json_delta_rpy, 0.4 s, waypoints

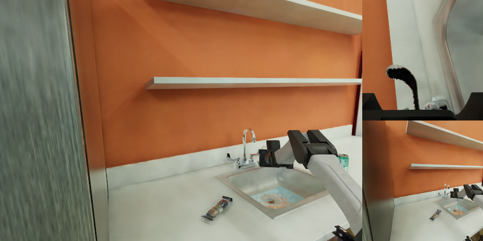R 651 -327 61, 77 -56 -29, -23 17 -96, 43. Camera -107 444 431, 92 -36 -13, -37 -93 -4

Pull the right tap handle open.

{"arm": {"position": {"x": 1.2, "y": -0.7, "z": 2.6}, "rotation": {"roll": -0.2, "pitch": -0.3, "yaw": 0.0}, "grip": 0.61}}
